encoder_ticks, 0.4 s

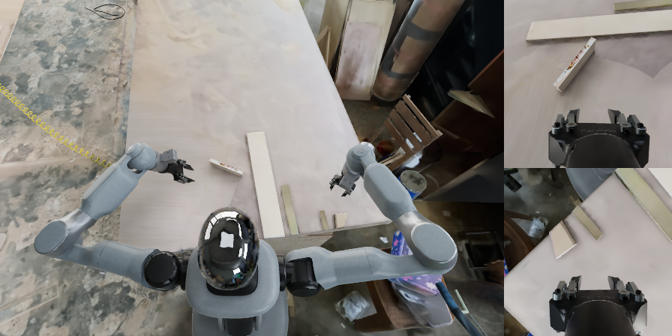R joints -72 -25 36 105 10 39 -72, 363 -429 904, -1 0 -100, 55 83 -1, 50. L joints 151 14 -129 -111 -34 40 65, 429 214 918, 18 -44 -88, -98 -18 -11, 53. Camera -92 -43 1996, 46 -1 -89, 1 -100 1
1227,1767,2453,3244,2159,2492,1228,50,3761,2208,585,782,1666,2504,2784,53

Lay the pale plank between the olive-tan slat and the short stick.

1245,1738,2411,3217,2169,2490,1259,51,3667,2376,689,862,1731,2456,2832,52
